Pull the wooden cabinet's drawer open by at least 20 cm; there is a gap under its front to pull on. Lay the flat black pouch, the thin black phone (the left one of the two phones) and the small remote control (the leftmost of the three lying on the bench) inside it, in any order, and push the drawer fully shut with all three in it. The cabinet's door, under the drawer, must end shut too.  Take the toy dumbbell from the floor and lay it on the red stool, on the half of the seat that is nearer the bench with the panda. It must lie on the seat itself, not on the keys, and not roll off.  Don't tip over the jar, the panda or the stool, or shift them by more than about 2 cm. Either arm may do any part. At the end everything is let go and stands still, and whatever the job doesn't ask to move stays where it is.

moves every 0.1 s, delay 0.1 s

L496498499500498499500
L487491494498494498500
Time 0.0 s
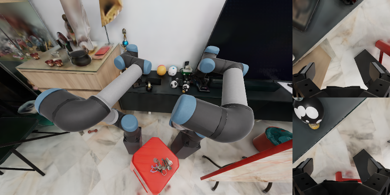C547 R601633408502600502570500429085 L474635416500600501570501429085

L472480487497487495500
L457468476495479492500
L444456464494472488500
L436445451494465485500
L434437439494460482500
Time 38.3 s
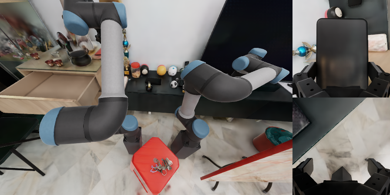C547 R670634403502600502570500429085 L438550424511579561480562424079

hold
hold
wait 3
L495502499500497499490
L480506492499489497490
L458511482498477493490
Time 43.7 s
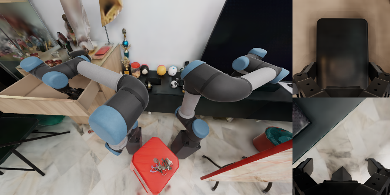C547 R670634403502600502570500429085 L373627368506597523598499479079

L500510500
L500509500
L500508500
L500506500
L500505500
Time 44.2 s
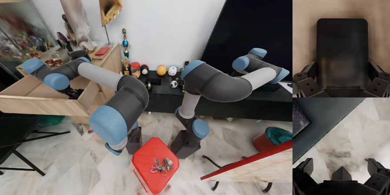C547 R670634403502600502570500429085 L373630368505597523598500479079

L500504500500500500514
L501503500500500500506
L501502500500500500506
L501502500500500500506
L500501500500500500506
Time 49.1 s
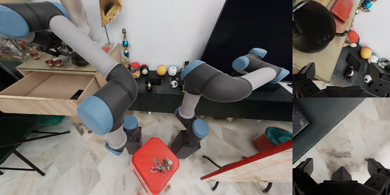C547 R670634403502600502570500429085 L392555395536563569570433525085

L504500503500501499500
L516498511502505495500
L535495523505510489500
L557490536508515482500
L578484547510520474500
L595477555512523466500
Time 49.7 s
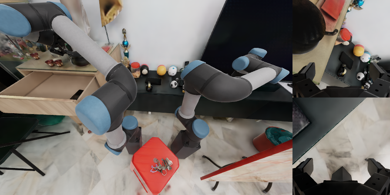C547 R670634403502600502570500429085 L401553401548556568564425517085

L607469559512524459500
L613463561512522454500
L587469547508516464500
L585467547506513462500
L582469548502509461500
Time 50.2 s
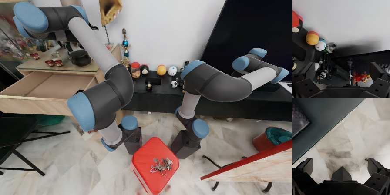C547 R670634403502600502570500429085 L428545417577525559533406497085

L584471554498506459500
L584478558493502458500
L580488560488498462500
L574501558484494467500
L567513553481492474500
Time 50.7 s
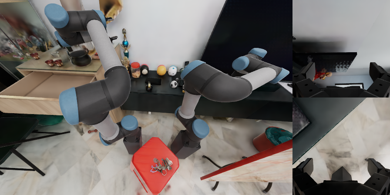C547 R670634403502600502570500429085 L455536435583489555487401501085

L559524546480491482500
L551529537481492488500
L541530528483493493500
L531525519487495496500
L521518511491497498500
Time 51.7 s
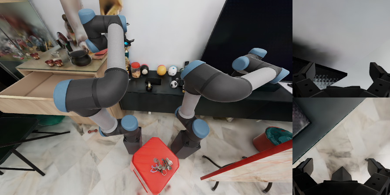C547 R670634403502600502570500429085 L473546449574490567469407521085

L502500498
L502500498
hold
hold
hold
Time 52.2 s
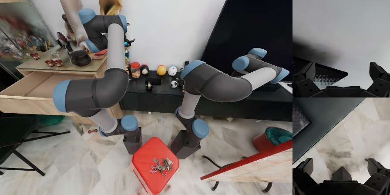C547 R670634403502600502570500429085 L474546449574491566469407521085

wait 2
L500501503
L501506509500499501500
L504513519499498503500
L508524531497497506500
L513536543496496509500
L519549553494495513500
L525562561493495518500
L532576565492495523500
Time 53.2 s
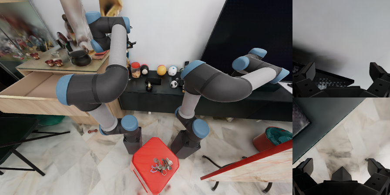C547 R670634403502600502570500429085 L477554458572497569475406523085

L539589567491497529500
L545602564490499535500
L550613558489502540500
L540590542491503533500
L542595535491506536500
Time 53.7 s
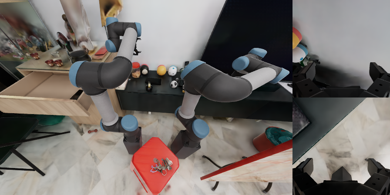C547 R670634403502600502570500429085 L488580477567525570503405531085

L544601527491511540500
L548612521490516547500
L551619513489521552500
L550621504489526556500
L546616495489531557500
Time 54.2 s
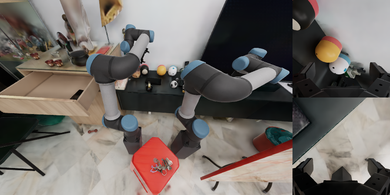C547 R670634403502600502570500429085 L503615485554562557552422536085

L541608487489535556500
L536597482489537553500
L530585479489538550500
L525572479489537545500
L520560480490535540500
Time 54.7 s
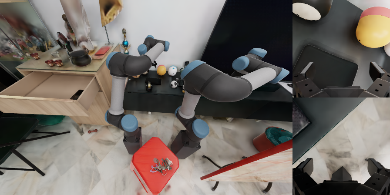C547 R670634403502600502570500429085 L514643482529589536591462518085

L516547482491531534500
L512536486492526527500
L509525490494519520500
L506516494496512513500
L503510497498507507500
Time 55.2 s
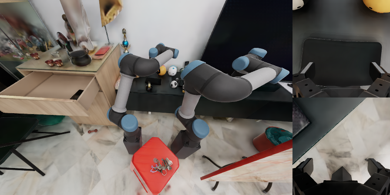C547 R670634403502600502570500429085 L519657476506597522599497489085

L502506499499503504500
L501504500
L500503500
L500502500
hold
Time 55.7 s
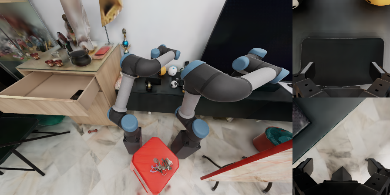C547 R670634403502600502570500429085 L519658476503598521599500487085

hold
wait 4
L500505500
L500510499
L500515499
L500518499
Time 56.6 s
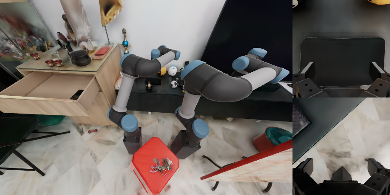C547 R670634403502600502570500429085 L519659476503598521599500487085

L500518499
L500518499
L500516499
L500515499
L500514499
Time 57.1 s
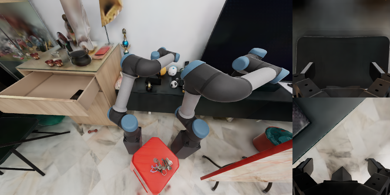C547 R670634403502600502570500429085 L519664476503598521599500487085

L500513499
L500512500
L500511500
L500510500
L500509499
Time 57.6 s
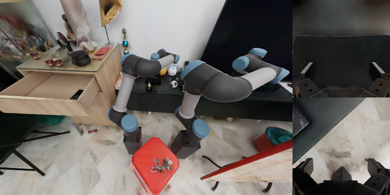C547 R670634403502600502570500429085 L519667476503598521599500487085

L500508499
L500507499
L500506499
L500506500
L500505500
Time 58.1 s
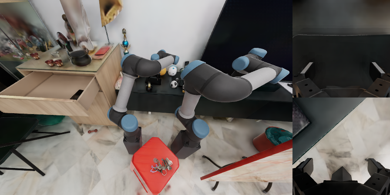C547 R670634403502600502570500429085 L519669475503598521599500487085

L500506500
L500506500
L500506500
L500505500
L500504499
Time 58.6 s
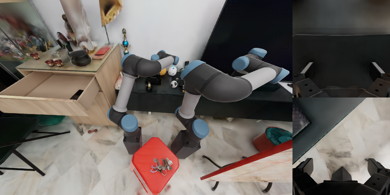C547 R670634403502600502570500429085 L519670476503598521599500487085

L500504499
L500505499
L500505500
L500505500
L500504500
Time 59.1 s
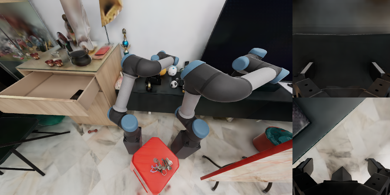C547 R670634403502600502570500429085 L519672475503598521599500487085

L500503500
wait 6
L500502500
L500503500
L500503500
L500503500
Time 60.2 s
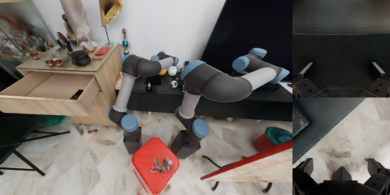C547 R670634403502600502570500429085 L519673475503598521599500487085

L500502500
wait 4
L494501503500497500500
L489501506500494500500
L484501508500492500500
L480501511500491500500
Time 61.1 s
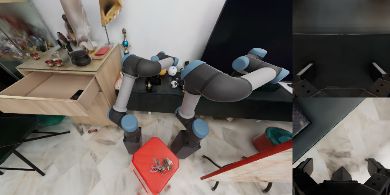C547 R670634403502600502570500429085 L518673476502598521599500489085

L478501512500490500500
L477501513500490500500
L481500510500492500500
L480500508500490500500
L479499507500489500500
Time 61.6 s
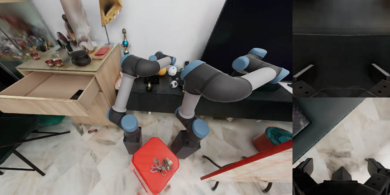C547 R670634403502600502570500429085 L513674479501598521600500498085

L477499506500487501500
L475499506500485501500
L474499503499484501500
L473498500500482500500
L473498497500481500500
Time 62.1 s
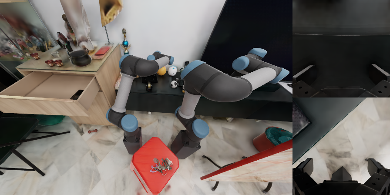C547 R670634403502600502570500429085 L507674481498598521599500511085

L478498497500485500500
L479498495500484500500
L479497494500483500500
L477497492500482500500
L481496493500485500500
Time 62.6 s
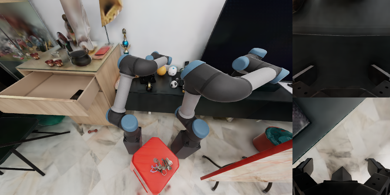C547 R670634403502600502570500429085 L501675480494598520596500528085

L481496491500485500500
L481496490500485500500
L480496488500483500500
L482495489500485500500
L481495488500485500500
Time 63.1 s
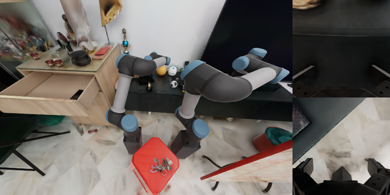C547 R670634403502600502570500429085 L495675477491598518590500544085

L481495487500484501500
L480495485500483501500
L482496487501485501500
L483496486501486500500
L483496485501486500500
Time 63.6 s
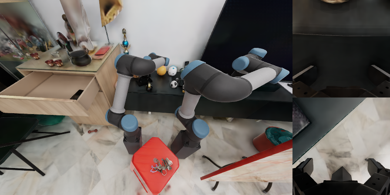C547 R670634403502600502570500429085 L490675473488598516582501558085

L483496483501486500500
L482495482501485500500
L485495485500488500500
L485496484500489500500
L486496484500489500500
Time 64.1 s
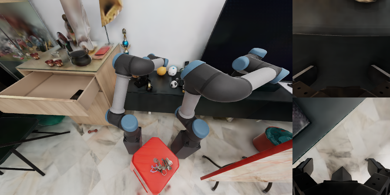C547 R670634403502600502570500429085 L486675468485598514572501569085

L485496482501489500500
L485496480501489500500
L484496480501489500500
L485496481501490500500
L486496480501491500500
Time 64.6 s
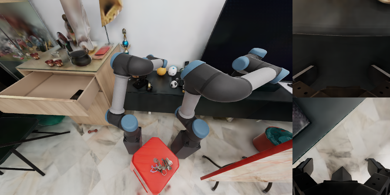C547 R670634403502600502570500429085 L482675463484598513565501576085

L487496480501492500500
L487496479501492500500
L487496478500493500500
L487496478500493500500
L488496478500493499500
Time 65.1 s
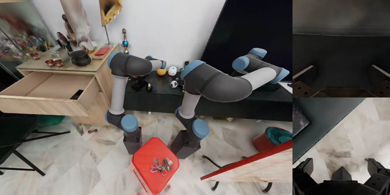C547 R670634403502600502570500429085 L478674456483598511558501582085

L488496478501493499500
L490496481501494499500
L490496481501494500500
L490496480501495500500
L490496479501495500500
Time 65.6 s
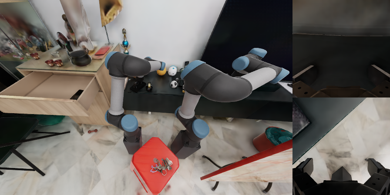C547 R670634403502600502570500429085 L475674451482598510553501585085

L490496478501495500500
L490497478501495500500
L490497477501495500500
L490497478501496500500
L491497481501496500500
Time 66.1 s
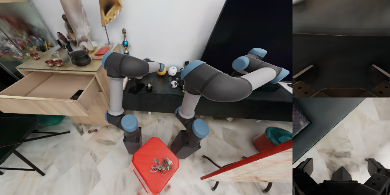C547 R670634403502600502570500429085 L472674444481598509548501588085

L494497486
L496497491
L498491495
L499485498
L499479499
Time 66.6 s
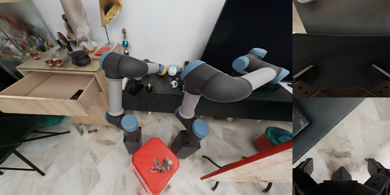C547 R670634403502600502570500429085 L470674440481598509545500589085

L500475500
L500472500
L500471500
L500471500
L500470501
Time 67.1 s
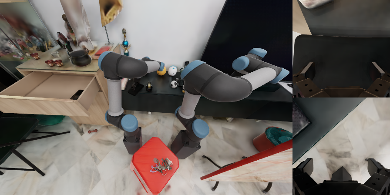C547 R670634403502600502570500429085 L470668440481598509545501589085

L500476501
L500482501
L500488500
L500492500
L500494500
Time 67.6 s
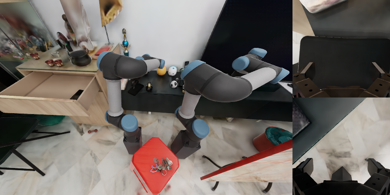C547 R670634403502600502570500429085 L470663440481598509545500589085

L500497500
hold
hold
hold
hold
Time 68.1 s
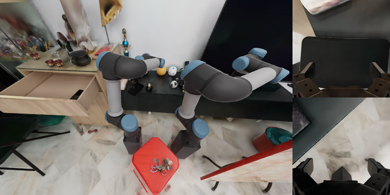C547 R670634403502600502570500429085 L470661440481598510545500589085

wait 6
L497501495502501496500
L495501490505502492500
L493501485509502489500
L492500485509502489500
L492500483511502487495
L491500482511502487495
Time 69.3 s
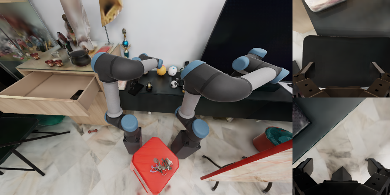C547 R670634403502600502570500429085 L469662437490598516547490588085

L491500481512502486495
L491500483511502487490
L491500482511502487500
L491499482512502486500
L490499481512502486500
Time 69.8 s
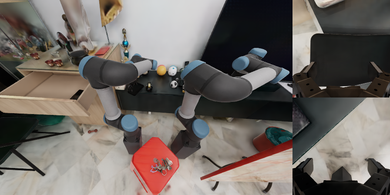C547 R670634403502600502570500429085 L467663432502597526546476585078

L492499483511502487500
L491500482513502487500
L491501482514502486500
L491502482515502486500
L492505484519502485500
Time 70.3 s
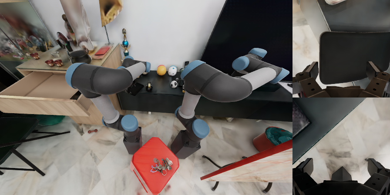C547 R670634403502600502570500429085 L464663426518590539543457580075

L492508485523502485500
L493510487527501485494
L493512487529501484494
L493513488531500484491
L493513488531500484490
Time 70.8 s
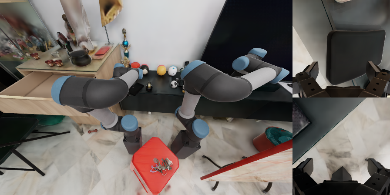C547 R670634403502600502570500429085 L462666422531576557536435567072

L495512490531500484494
L496511493531500484495
L500510499531500485500
L502508504531500485500
L504507508531500485500
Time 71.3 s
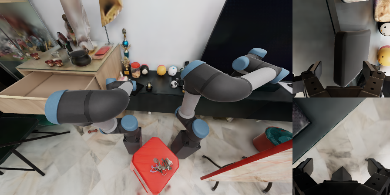C547 R670634403502600502570500429085 L461671421543545578521411540064

L506507510531500484500
L507505513531500484500
L508504514530500484500
L507502511523500488500
L506500509516500491500
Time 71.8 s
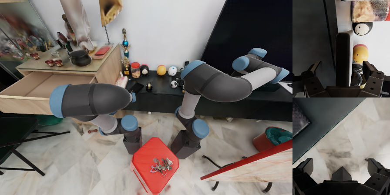C547 R670634403502600502570500429085 L463673425547514587507401513064

L505499506509500495500
L503499504505500497460
L502499503502500499460
L501499502501500500460
hold
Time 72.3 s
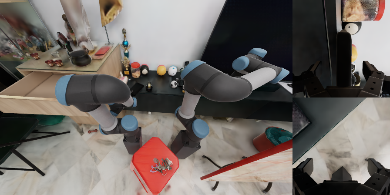C547 R670634403502600502570500429085 L464673426547502588501400502052

L500500501500500500460
L500500500500500500463
L500500500500500500476
L500499500500500500476
L500500500500500500483
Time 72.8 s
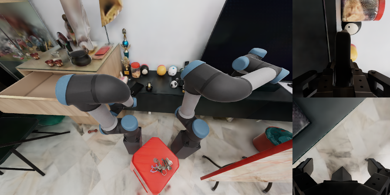C547 R670634403502600502570500429085 L464673426547502588501400502016

L500500500500500500484
L500500500500500500484
L500500500500500500484
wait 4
L500494500
L500488500
L500482500
L500478500
L500475501
